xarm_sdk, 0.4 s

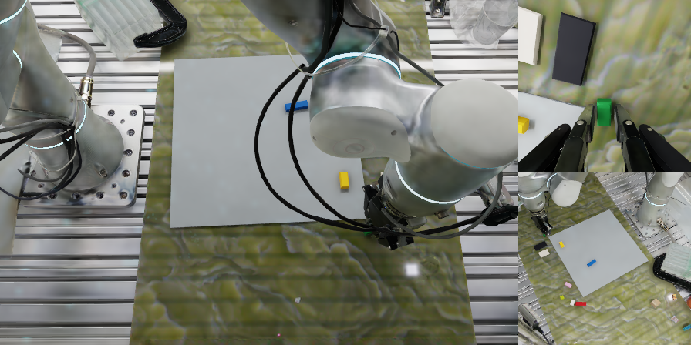R 568 -158 18, 0 0 -100, 31 -95 0, 21. Camera 356 -357 827, 0 36 -93, 100 0 -1
arm.set_servo_cartesian([567.5, -157.8, 17.7, 179.9, 0.1, 18.3])
arm.set_gripper_position(182)

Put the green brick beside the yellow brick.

arm.set_servo_cartesian([567.6, -157.8, 15.9, 179.9, 0.1, 18.2])
arm.set_gripper_position(158)
